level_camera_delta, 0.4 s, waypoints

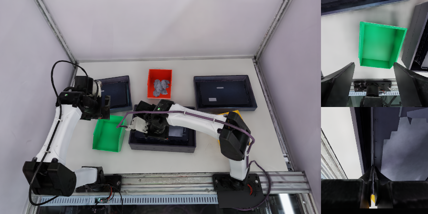R -20 843 349, -18 98 2, 8 0 100, 2. L -299 773 422, 0 92 40, 100 0 0, 79. Camera 953, -3 85 52, 100 3 0

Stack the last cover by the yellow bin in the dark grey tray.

R500502500500500501513 L500500500500500500501
